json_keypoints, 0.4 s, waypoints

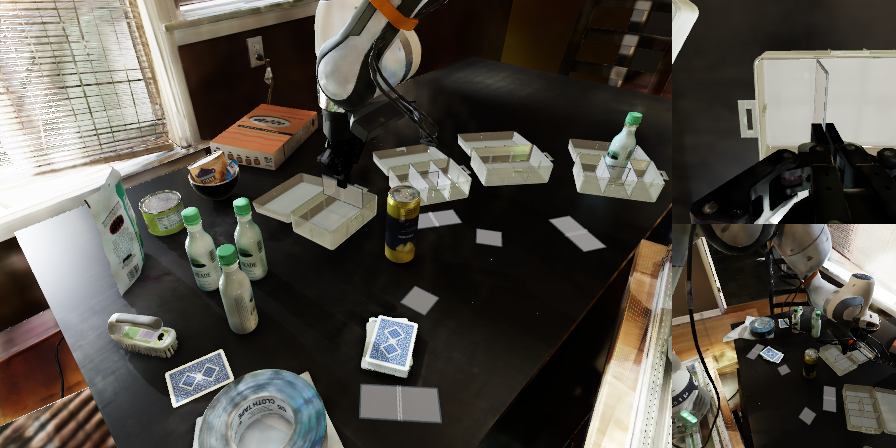R 640 -104 95, 4 -3 -100, 5 100 -2, 5. Camera 195 495 546, 49 -63 -60, -80 -60 -3
{"arm": {"points": [635.0, -100.9, 214.9, 639.0, -116.3, 95.4, 640.1, -91.6, 94.8]}}

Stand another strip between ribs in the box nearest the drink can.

{"arm": {"points": [632.4, -100.0, 213.4, 636.8, -112.9, 93.8, 637.7, -92.9, 93.3]}}
